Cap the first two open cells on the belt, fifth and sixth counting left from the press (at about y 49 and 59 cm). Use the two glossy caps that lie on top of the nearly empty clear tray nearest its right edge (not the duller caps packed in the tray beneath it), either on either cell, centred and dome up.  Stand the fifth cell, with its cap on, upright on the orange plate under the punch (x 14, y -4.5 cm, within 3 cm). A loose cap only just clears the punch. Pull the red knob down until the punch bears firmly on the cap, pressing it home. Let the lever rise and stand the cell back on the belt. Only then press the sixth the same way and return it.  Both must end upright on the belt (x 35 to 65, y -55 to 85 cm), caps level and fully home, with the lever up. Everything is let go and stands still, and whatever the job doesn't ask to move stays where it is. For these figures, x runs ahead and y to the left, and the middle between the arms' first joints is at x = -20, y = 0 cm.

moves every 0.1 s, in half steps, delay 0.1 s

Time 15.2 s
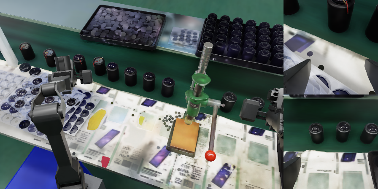C550 R601654361523564573596499471087 L418702438486563576598500518060

L506496356500494500500
L506498385
L505498415500496500500
L504496459
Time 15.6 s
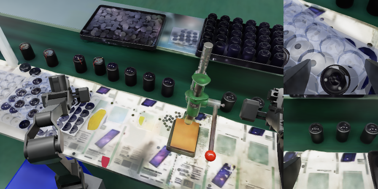C550 R601654361523564573596499471087 L419701412483563576598500522060

L500500485
hold
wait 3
L498526513
L495554525
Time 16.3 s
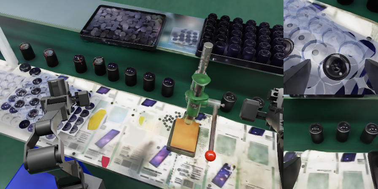C550 R601654361523564573596499471087 L419701409483563576598500522060

L494558521
L496548514
L500526506
L501508502
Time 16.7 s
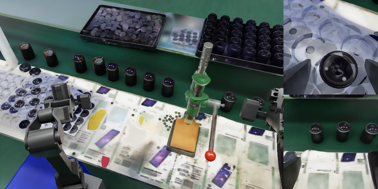C550 R601654361523564573596499471087 L418711413483563576598500522060

hold
hold
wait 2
L499502498500500500476
L500502500500500500476
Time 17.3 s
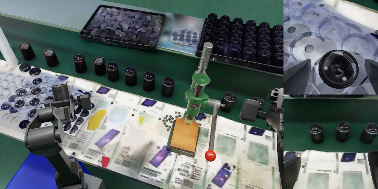C550 R601654361523564573596499471087 L418712413483563576598500522054

L500500500500500500488
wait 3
L500500500500500500506
hold
L501472502
L501442502
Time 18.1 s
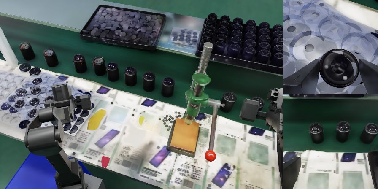C550 R601654361523564573596499471087 L418711413483563576598500522041

L518436536500506500500
L535446571500514500500
L548468602500518500500
L551488612500518500500
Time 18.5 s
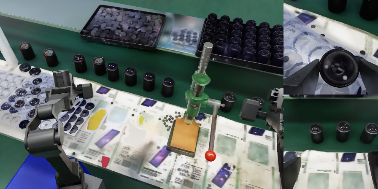C550 R601654361523564573596499471087 L423700423487563577599500516041

L554498615500516500500
L554498615500514500500
L552496614500512500500
L551498610500512500500
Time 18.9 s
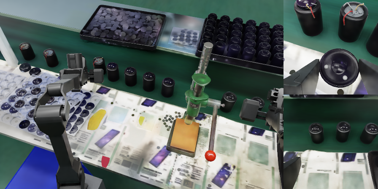C550 R601654361523564573596499471087 L434699446496563578600500505041

L539496586500508500500
L530498562500506500500
L513500529
L505500509
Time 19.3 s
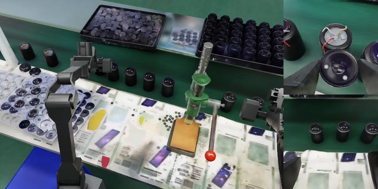C550 R601654361523564573596499471087 L441699461501563578600500499041

hold
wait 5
L499502523
L500504546
L497504572
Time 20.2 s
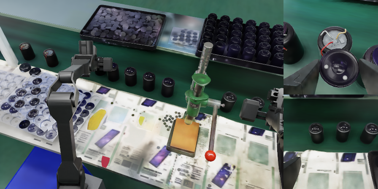C550 R601654361523564573596499471087 L441700465501563578600500499041

L499504584
L500516561
L499526530
L499526511
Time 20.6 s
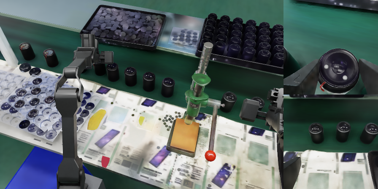C550 R601654361523564573596499471087 L441703478501563577600500499041

L501524504
L500512500
L500504500
hold
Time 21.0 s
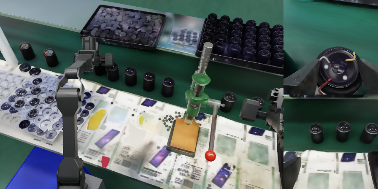C550 R601654361523564573596499471087 L441706478501563578600500499041

hold
L500502500500500500533
L500502500500500500533
L500498500500500500522
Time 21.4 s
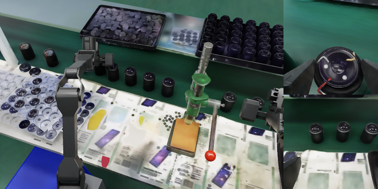C550 R601654361523564573596499471087 L441706478501563578600500499052

hold
hold
hold
hold
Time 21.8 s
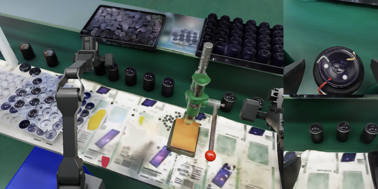C550 R601654361523564573596499471087 L441706478501563577600500499074

hold
L503498501511512501500
L503496501521524500500
L503516503527534498500
L504536505530536497500
L503548503524528497500
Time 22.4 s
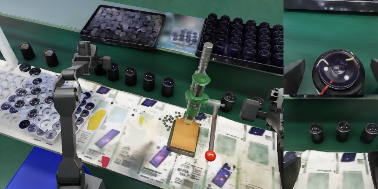C550 R601654361523564573596499471087 L441708479515551585598500483074

L505550503516518497500
L503526503506508500500
L500508500
hold
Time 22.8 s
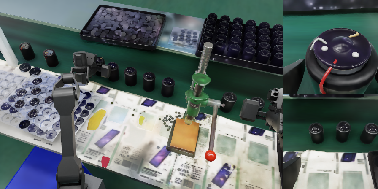C550 R601654361523564573596499471087 L441716479525543587596500472074

hold
hold
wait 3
R500500500500500500469 L503500501502500499471
R500500500500500500469 L503500501502500499471
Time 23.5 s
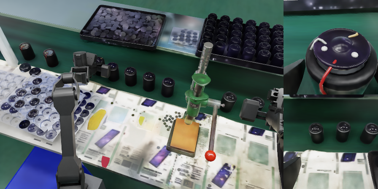C550 R601654361523564573596499471079 L441715479525543587596501472068

R500500500500500500484 L500502500500500500483
R500500500500500500506 L500502500500500500485
L500500500500500500485
L500502500500500500485
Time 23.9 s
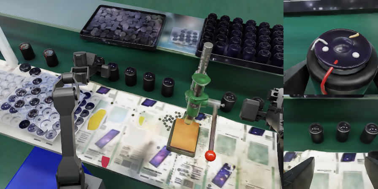C550 R601654361523564573596499471055 L441715479525542587596501472060

hold
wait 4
L501466496
L500432492
L487412452
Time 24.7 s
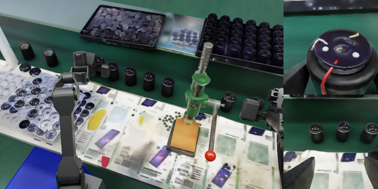C550 R601654361523564573596499471055 L441713479525543587596500472060

L475410413
L491434382500504500490
L515454372500506500490
L561480379500512500490
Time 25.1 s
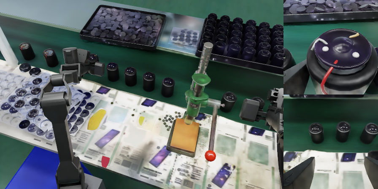C550 R601654361523564573596499471055 L439697461526543586596500471060

L588492391500516500490
R485498484499496504500 L607502398500520500490
R467496466497490511500 L605504400500522500490
R445494446495484518500 L605502400502524499490
